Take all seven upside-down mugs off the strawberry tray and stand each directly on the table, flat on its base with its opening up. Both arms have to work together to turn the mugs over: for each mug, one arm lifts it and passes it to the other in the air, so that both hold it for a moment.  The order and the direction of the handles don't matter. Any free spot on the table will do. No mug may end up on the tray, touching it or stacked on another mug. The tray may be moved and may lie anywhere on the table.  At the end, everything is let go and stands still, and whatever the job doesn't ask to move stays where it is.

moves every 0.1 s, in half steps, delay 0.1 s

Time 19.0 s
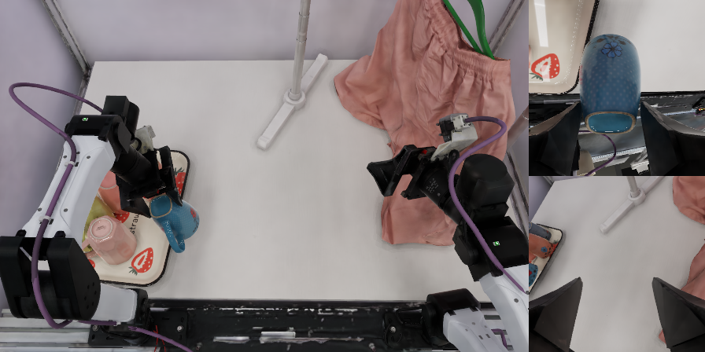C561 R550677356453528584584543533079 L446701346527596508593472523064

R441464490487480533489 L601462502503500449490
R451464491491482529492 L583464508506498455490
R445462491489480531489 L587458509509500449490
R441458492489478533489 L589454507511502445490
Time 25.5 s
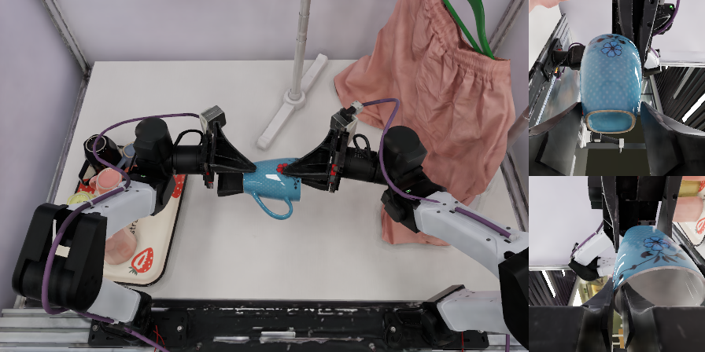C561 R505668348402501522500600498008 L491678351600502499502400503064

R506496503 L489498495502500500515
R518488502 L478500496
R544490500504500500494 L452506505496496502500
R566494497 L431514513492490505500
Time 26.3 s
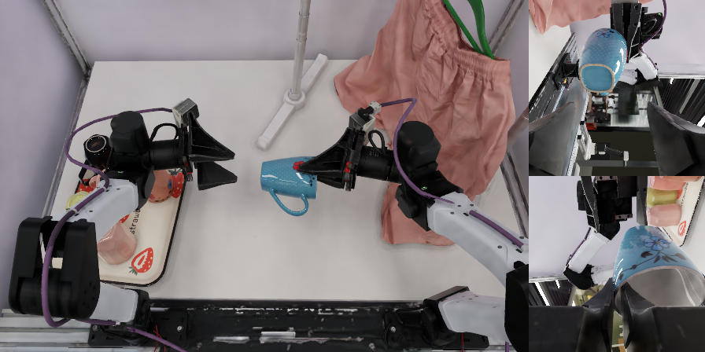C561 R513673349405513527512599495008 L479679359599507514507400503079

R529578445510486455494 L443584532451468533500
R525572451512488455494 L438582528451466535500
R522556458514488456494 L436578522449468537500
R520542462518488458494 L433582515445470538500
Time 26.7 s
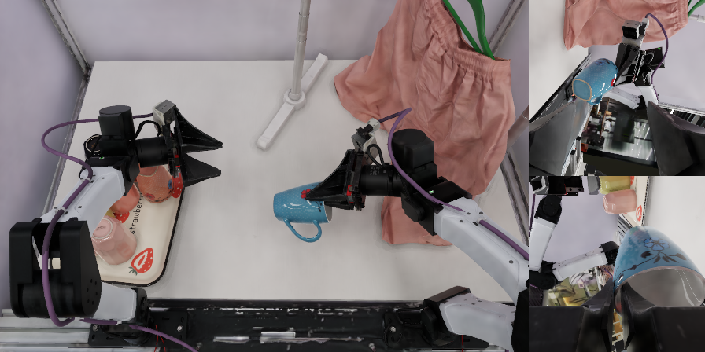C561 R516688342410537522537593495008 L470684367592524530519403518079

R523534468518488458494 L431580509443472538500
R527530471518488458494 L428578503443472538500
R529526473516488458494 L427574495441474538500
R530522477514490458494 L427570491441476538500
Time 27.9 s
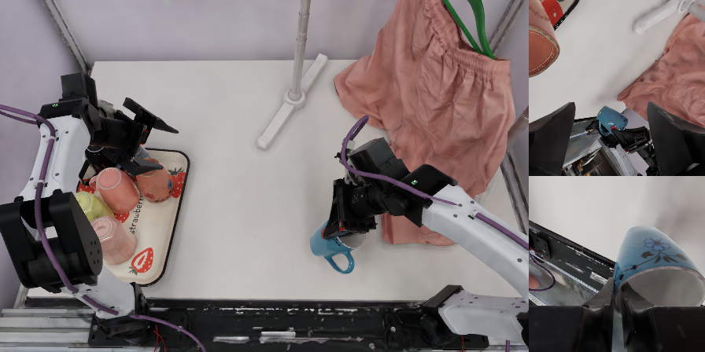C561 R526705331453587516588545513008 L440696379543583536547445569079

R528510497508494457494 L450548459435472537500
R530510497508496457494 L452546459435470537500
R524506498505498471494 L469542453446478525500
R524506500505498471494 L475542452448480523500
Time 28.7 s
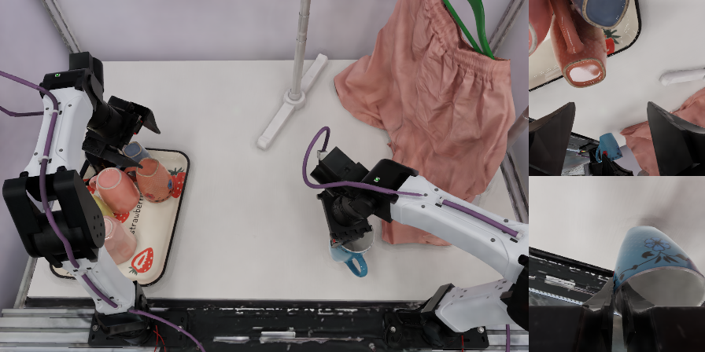C561 R529711329484597518597512523008 L429700381511598518540479589079

R518508502502502482494 L486540457457484516500
R516510500502502482494 L486540459459486516500
R514506501503504486494 L488536457461488514500
R512500503503506492494 L491532455465492510500
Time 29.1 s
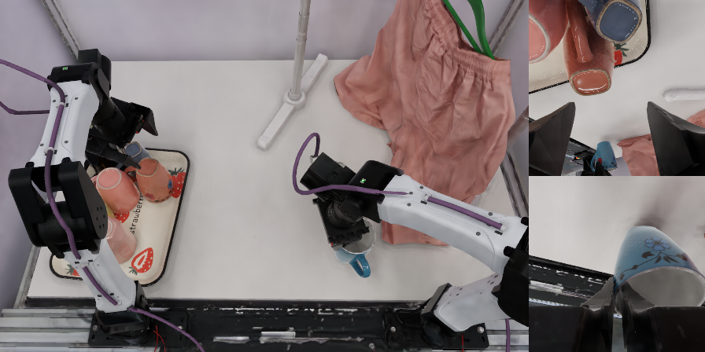C561 R531713329493598518597502525008 L427702382502599512536488593079

R511494505502506496494 L495526452468494505500
R511490505502506498494 L499524452470496503500
R508490503 L501522454472496501500
R508492503 L502522456472498501500
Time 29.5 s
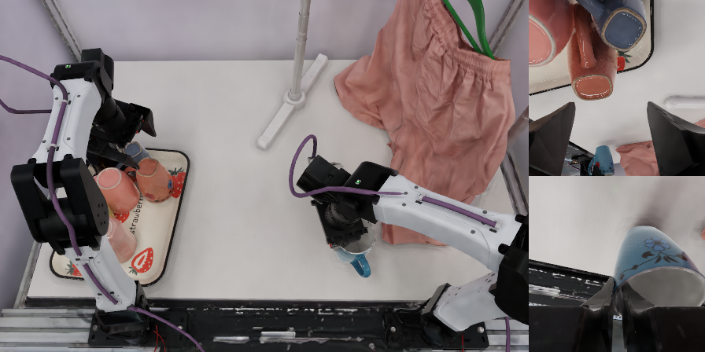C561 R531713329494598519597501525008 L426703381500600509534492594079

R508494501 L504520457476498500500
R508496501 L502514464480500500500
R504496502 L503506472486500499500
R502496502 L502504480490500499500
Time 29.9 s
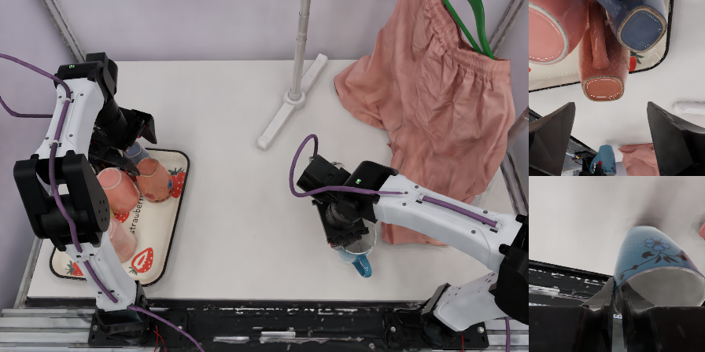C561 R531713329496598519597500524008 L427705377499600501534500594079

R502496502 L501504488
R500496502 L501504494
hold
hold
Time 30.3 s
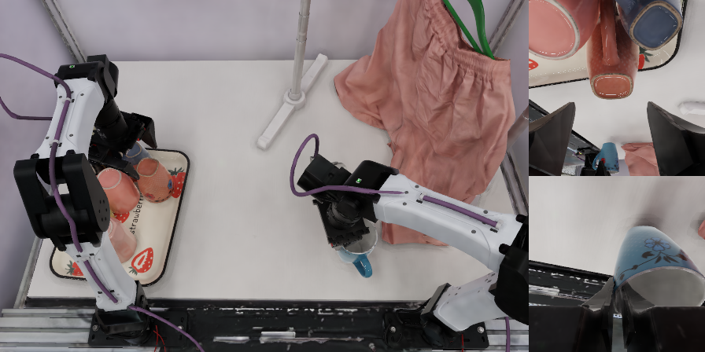C561 R532713329496598519597500523008 L427705376500600498533502594079

hold
hold
hold
hold
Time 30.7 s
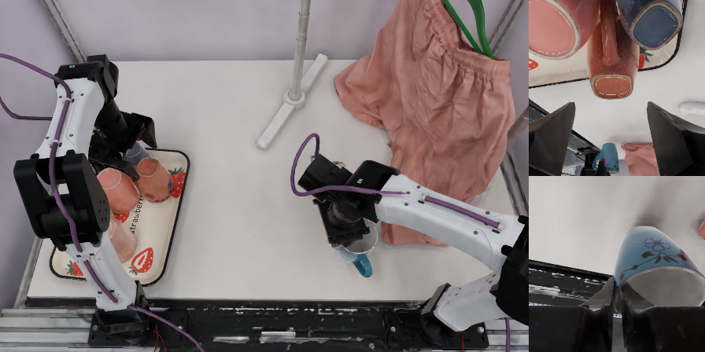C561 R532713329495598519597500523008 L427705376500600498533502594079

hold
R500512498 L500518502
R500524496 L502534502
R502532496 L503550506
R504538496 L501556512
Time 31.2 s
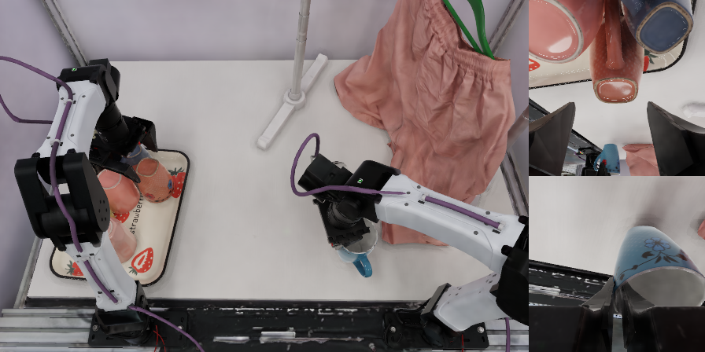C561 R531713329495598519597500523008 L427709374500600495534505594079

R506538495 L502550516508500499500
R504534496 L500544518508500501500
R502530496 L500532520510500501500
R504530496 L500524518508500501500
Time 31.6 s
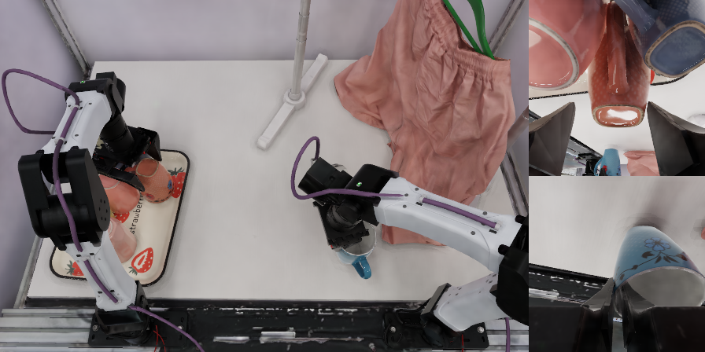C561 R531715329495598520597501523008 L427716374500600495534504594079

R504530496 L500518516506500499500
R506530495 L499514514
R505530493 L499512512
R505532493 L499510510
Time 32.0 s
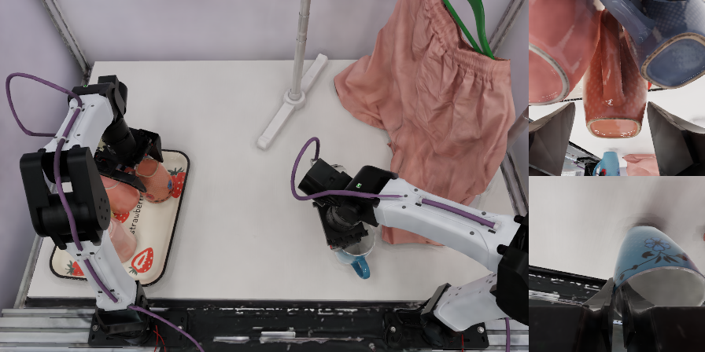C561 R531716329494598520597501523008 L427719375500600496534503594079

R507532493 L499508508504500500460
R508530495 L499506508504500500460
R508528495498500496528 L499504506504500500460
R505526493498500496528 L498504504502500500460
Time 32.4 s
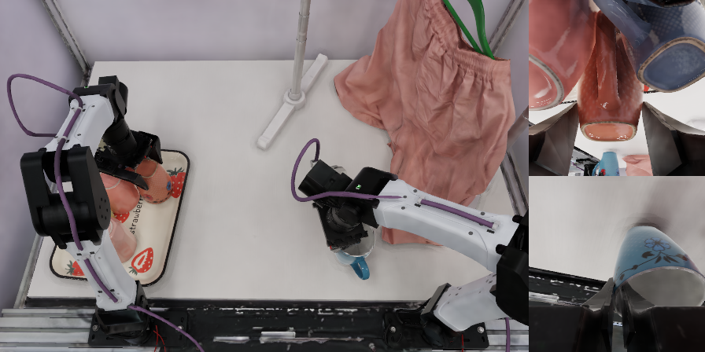C561 R531717329494598520597501523010 L427719375500600497534503594067

R505526493498500496524 L498504502502500500460
R505526491 L498504502
R507518491 L498494502
R507508491 L498482502
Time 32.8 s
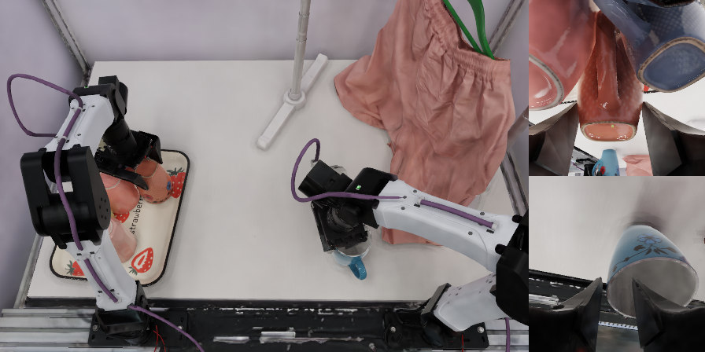C561 R532718329495598521597501523035 L427719375500600497534503594067

R503480494 L504450502504502500490
R503454494 L510420501506502497490
R494430501497500510500 L540402494517512488490
R485414508496502522500 L571392485528520479490
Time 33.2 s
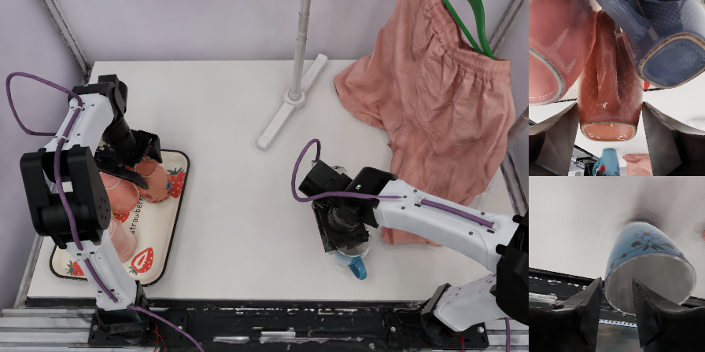C561 R531714330495598521597500522035 L428716376500600497534503594067

R481420510495504533500 L592398473535528472490
R479432508492504537500 L601402466539532466490
R480456498491498529500 L578426478533526473490
R474460499491496533500 L575436487535526470490
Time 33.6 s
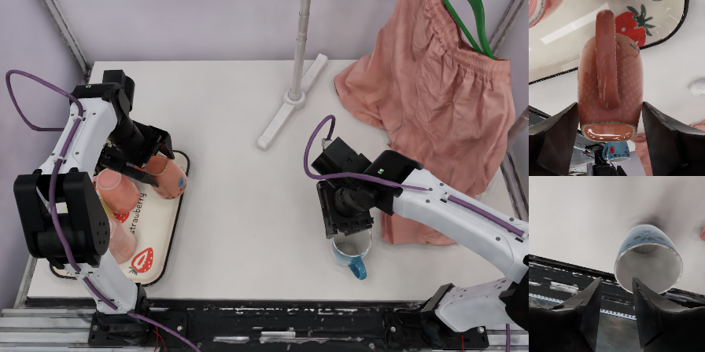C561 R530704333481596522597515516035 L440706370511599508544488589067

R466454503494496539500 L578438492539528466490
R461444514495498547500 L589434487544532461490
R456436520499498552500 L595422487548534457490
R452434521500498556500 L596418491552536455490
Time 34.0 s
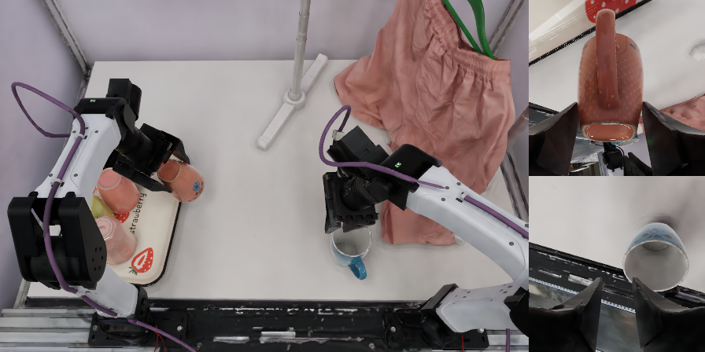C561 R528699335468593520595530511035 L449703365523596517551473582067

R450432521500496558500 L594418493552536453490
R450434519500496558500 L590422493549538451490
R452436519500496558500 L588422493549538449490
R453440515500496558500 L586420494551538447490
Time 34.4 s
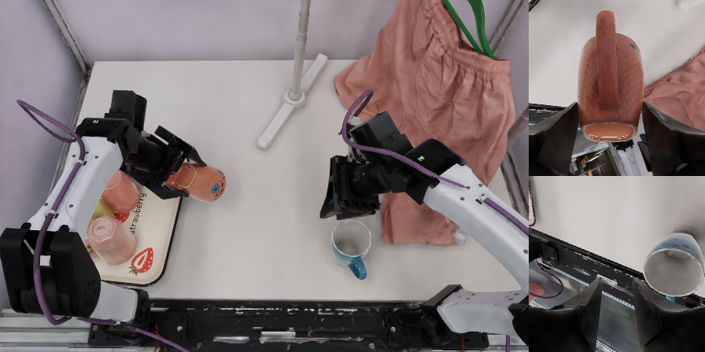C561 R525691339448583523585551509035 L459699361542587525554454570067

R457444512498496559500 L584418494553538445490
R461450510496496559500 L582416492553540445490
R463448512496494559500 L580410492555540442490
R465448512498494559500 L576410493555542442490
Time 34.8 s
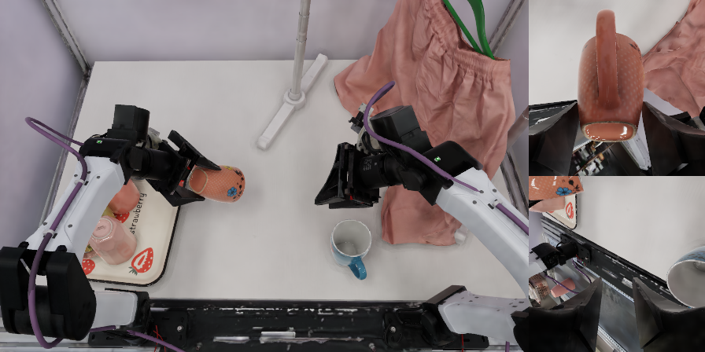C561 R522685342432569524572570505035 L468697358561574529551436557067

R467444511498494559500 L571408489554542440490
R469444507500494560500 L565406488552544441490
R473442507500492560500 L561404486552544439490
R477442506500492560500 L557404482552546439490
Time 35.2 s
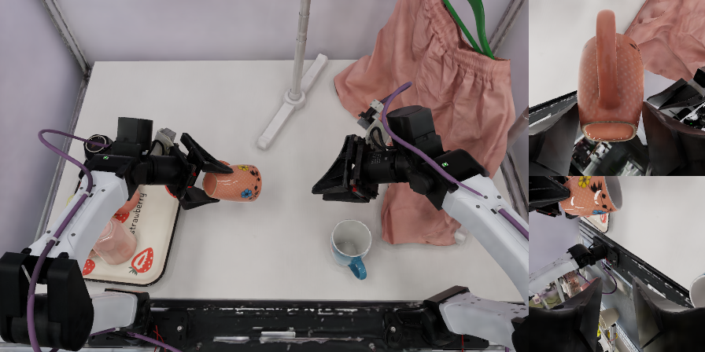C561 R520681345418552526554584500035 L475695356577556529542420543067

R479438508500490560500 L554404479552546437490
R481438508502490560500 L550402477550548437490
R484438506502488560500 L546402475548548437490
R488438501504488556500 L546404475544548441490
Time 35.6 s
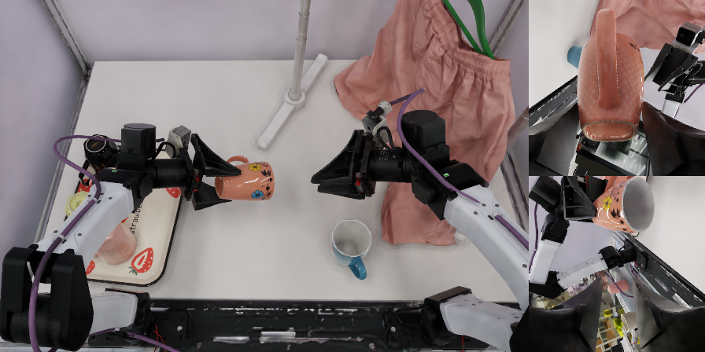C561 R519677348409532527532595495035 L481691354591533523527407526067

R490438497505488552500 L542410474541548448490
R491446495508486541500 L534416475536542458490
R493456493507486531500 L526420477535534466490
R495468492506488523500 L520430478531528473490
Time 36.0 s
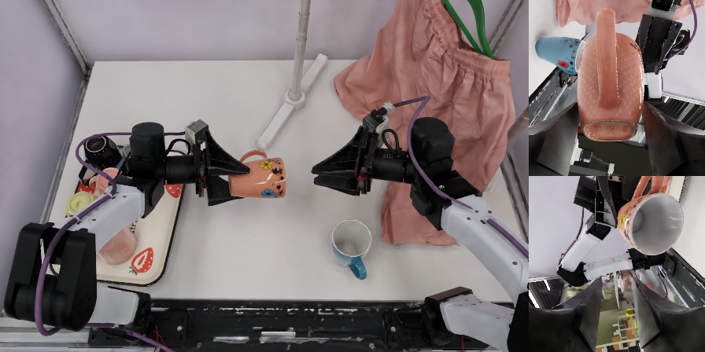C561 R518671349404513527512599495035 L487686353598515513513402516067

R497478490506490518500 L520438478528526479490
R499488490504490516500 L518446478524524482490
R499492492503490514500 L518452480523522484490
R499494492503490514500 L516452482524520484490
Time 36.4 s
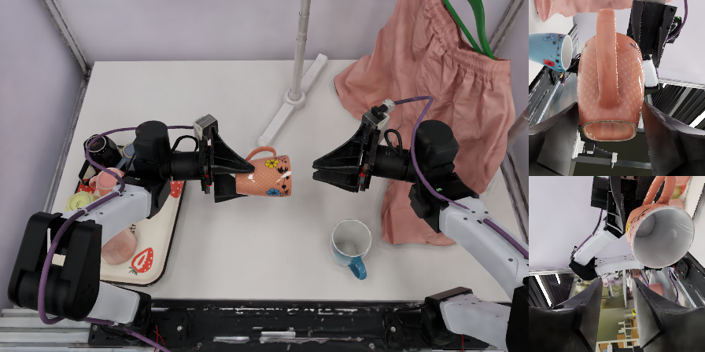C561 R518668349404505526504600496035 L490683352599508507507401512067

R499496492503492510500 L513456485523518486490
R499496490503492508500 L507460485521514488490
R499498490504492504500 L503462486521512492490
R499502490504492502500 L501466486519510492490
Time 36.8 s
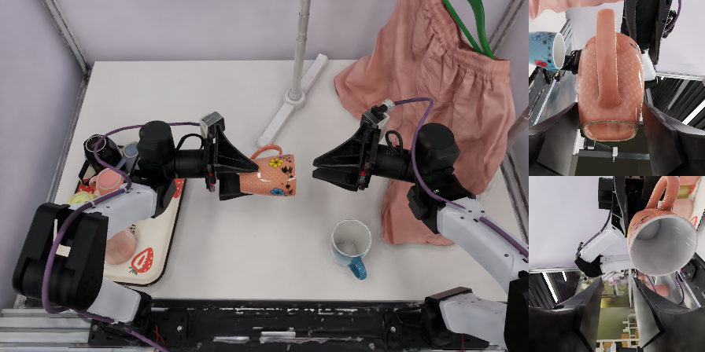C561 R518666349403502526501600496035 L492681352600505504504401509067

R499506490502492502500 L501468486518510494490
R499508490502492502500 L501468486518510494490
R499508492502494502500 L501472488518508494490
R500506496 L499472494516506494490
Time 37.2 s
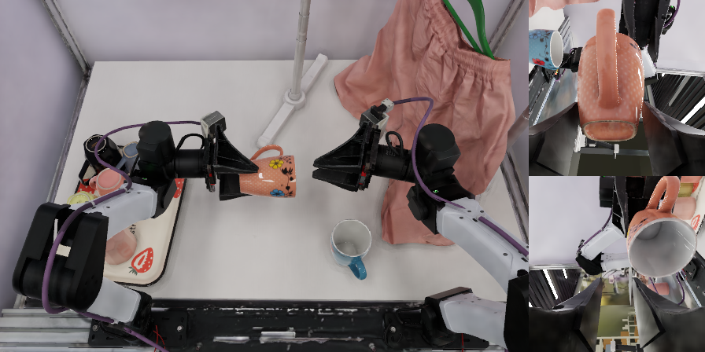C561 R518667348403501523500600496035 L492680351600504501504400507067

L500476498514502497490
L500480502510500497490
L500484504506498497490
L500488504
